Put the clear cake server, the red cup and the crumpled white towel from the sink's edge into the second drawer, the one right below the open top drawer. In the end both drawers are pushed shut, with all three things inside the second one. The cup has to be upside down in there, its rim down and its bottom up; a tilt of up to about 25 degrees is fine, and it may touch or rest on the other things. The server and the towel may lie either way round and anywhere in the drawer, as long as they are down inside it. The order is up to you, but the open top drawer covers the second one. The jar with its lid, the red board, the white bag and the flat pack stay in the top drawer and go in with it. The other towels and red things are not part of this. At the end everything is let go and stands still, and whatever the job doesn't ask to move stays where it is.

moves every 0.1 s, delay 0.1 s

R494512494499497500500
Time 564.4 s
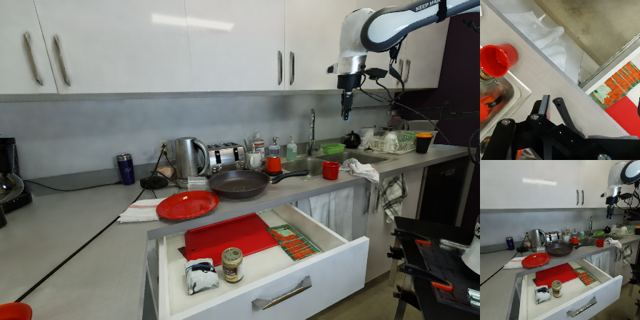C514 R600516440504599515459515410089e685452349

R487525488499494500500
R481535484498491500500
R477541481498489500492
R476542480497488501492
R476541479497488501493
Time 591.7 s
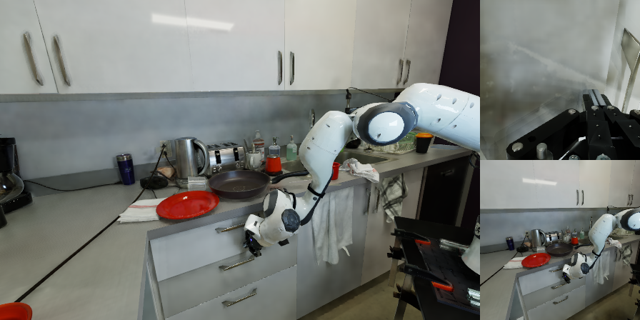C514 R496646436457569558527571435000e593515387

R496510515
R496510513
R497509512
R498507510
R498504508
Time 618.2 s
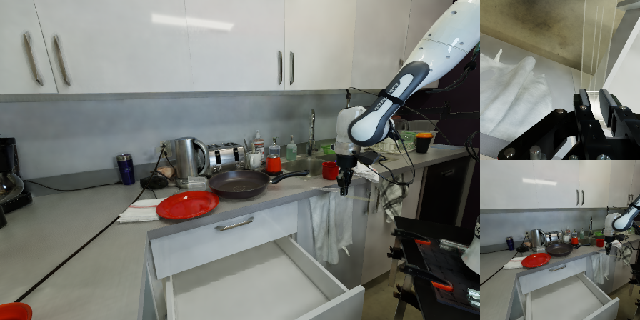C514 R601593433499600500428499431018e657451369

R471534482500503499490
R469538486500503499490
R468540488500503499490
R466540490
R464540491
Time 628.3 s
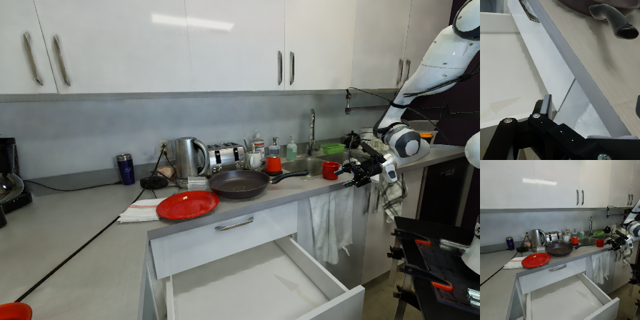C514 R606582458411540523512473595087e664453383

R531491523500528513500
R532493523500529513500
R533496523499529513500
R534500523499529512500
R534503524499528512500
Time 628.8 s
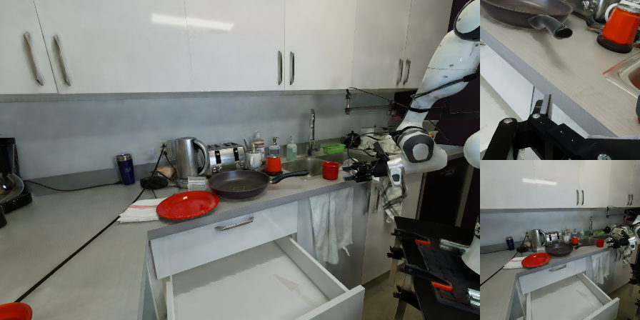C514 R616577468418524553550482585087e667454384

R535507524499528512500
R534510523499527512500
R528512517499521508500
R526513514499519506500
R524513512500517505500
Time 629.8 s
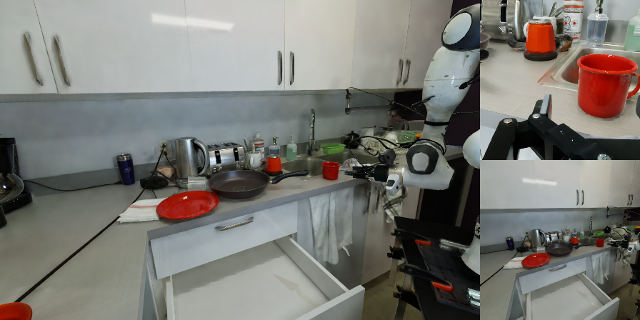C514 R628578479440509579580498561087e668457393

R516511505499512501500
R515511504499511502500
R511511501498508501500
R509511499498506499500
R508510499498505499500
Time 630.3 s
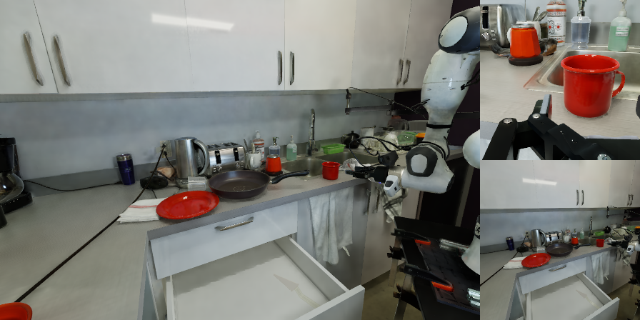C514 R631578481444507583583500556087e668458394

R507509499498505499500
R507509499498505499500
R507509499498505498500
R505509498499504498500
R504507498499503498500
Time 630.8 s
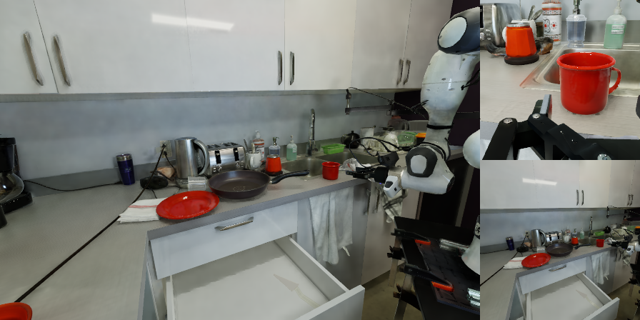C514 R632579481447508585585501553087e668458395

R502505498
R501502499
hold
hold
hold
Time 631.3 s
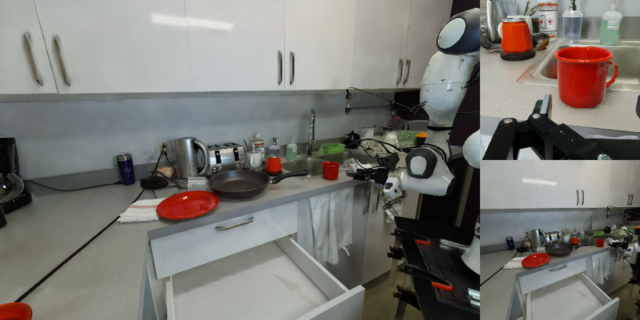C514 R632581480449509585586500551087e668458395

hold
R494505512
R487511524
R480515535
R475520543
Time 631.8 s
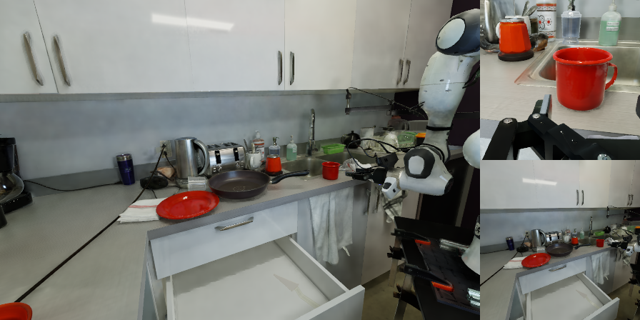C514 R630581485450508586586500551087e668460399

R472522545
R472521545
R472519544
R473517543
R477513537e499519525
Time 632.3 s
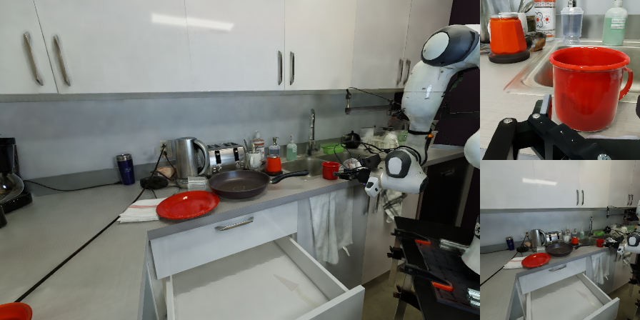C514 R621586499449508586586500551087e666466407

R481511530e501517520
R487509523
R493508519
R496507516
R496506513
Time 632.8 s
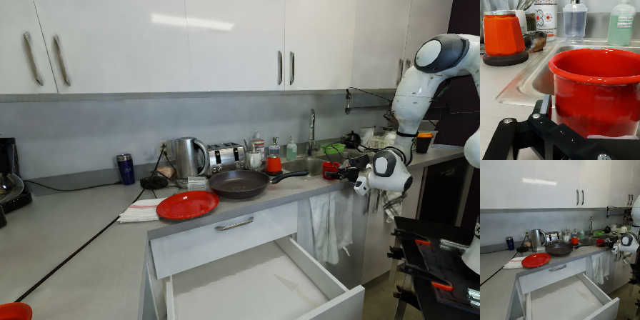C514 R617587506449508585586500552087e666469411

R497505510
R498505507
R499504505
R499504505
R499503504500500500460
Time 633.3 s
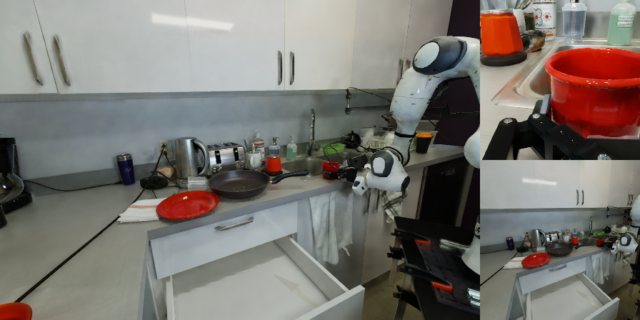C514 R617588507449509585586500551087e666470412

R499503503500499500460
R499502501500499500460
R499502500500499500460
R499502499500499500460
R499502499500499500460
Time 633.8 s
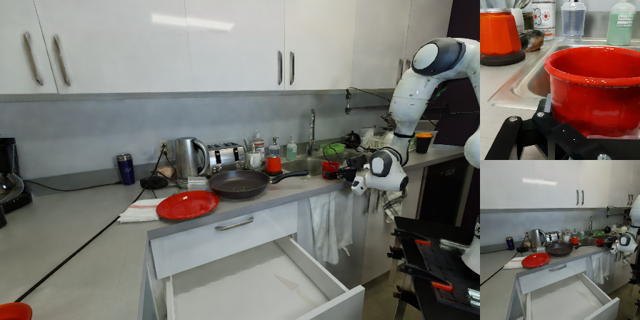C514 R616588508449508585586500551081e666471413

R499502498
R499502498
R499502498
R499502498
R499502498
R499502498
R499495498
R500488498
R500474496500498500490
R499460493500497500490e503473466
R497457485500492500490e505470462
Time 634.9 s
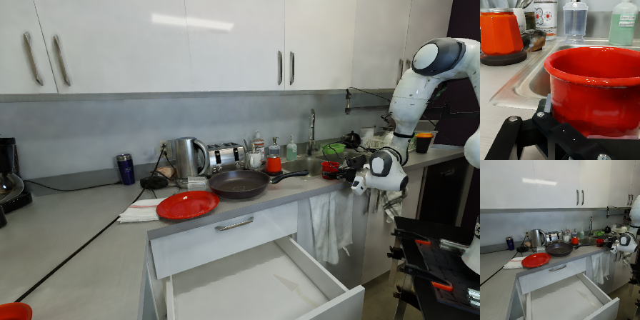C514 R616588508447509584585499553081e666469412

R497456479500490501490
R499462475500489501490
R500468476500490501490
R500474480500493501490
R500476483500494501490
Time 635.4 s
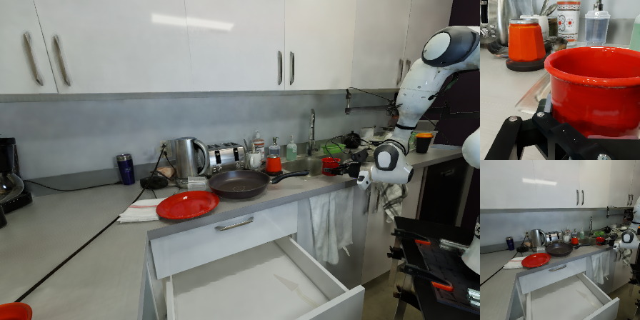C514 R613580502436510576577499564081e668465406

R500477485500495502490
R500477486500495502490
R501477487500495502490
R502476487500495502490
R502476489501496502490
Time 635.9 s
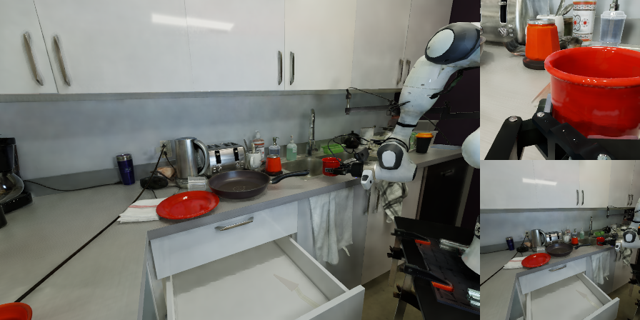C514 R612580498430510571571499570081e668464404

R504477492
R504478494
R504479495
R504479496
R504479496
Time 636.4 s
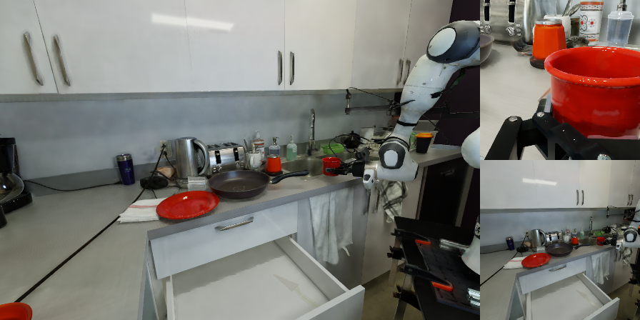C514 R612579497429511570570499572081e668463403

R504480497
R503483498
R502489499
R501495500
hold
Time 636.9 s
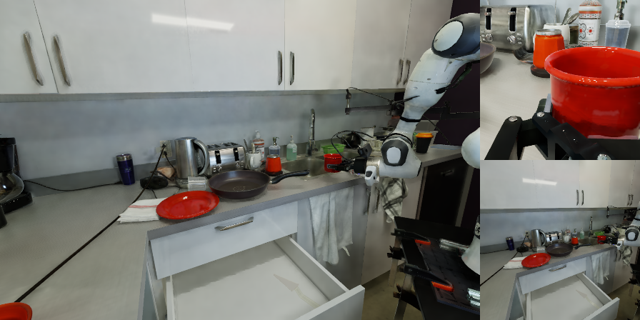C514 R613573496429509570570500571081e668460399

R500503501
R499504502
R499503502
R499503502
R499503502
R499503502
R499503502
R499502502
